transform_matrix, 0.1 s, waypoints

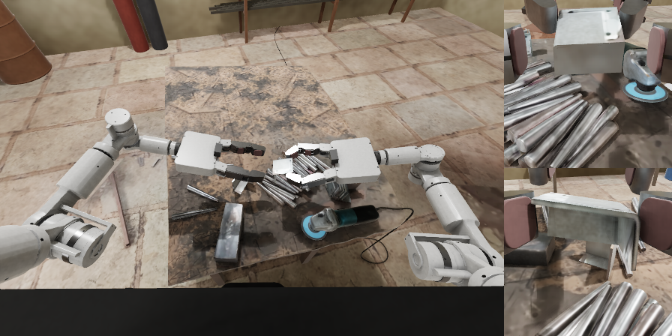R 522 -122 193, 6 97 -22, 100 -6 0, 55. L 528 -32 201, -7 -98 -19, -100 7 2, 102. Base. Camera 65 2 812, 59 0 -81, -1 -100 0
right matrix: 0.012 0.998 0.057 0.522 0.217 -0.059 0.975 -0.122 0.976 0.000 -0.217 0.193; gripper: 0.055
left matrix: 0.003 -0.998 -0.070 0.528 -0.187 0.068 -0.980 -0.032 0.982 0.016 -0.186 0.201; gripper: 0.102
base: 0.000 0.000 0.000

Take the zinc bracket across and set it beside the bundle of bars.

right matrix: 0.015 0.998 0.059 0.522 0.223 -0.061 0.973 -0.122 0.975 -0.001 -0.224 0.192; gripper: 0.030
left matrix: 0.091 -0.991 -0.103 0.532 -0.185 0.085 -0.979 -0.068 0.979 0.108 -0.176 0.191
base: 0.000 0.000 -0.001
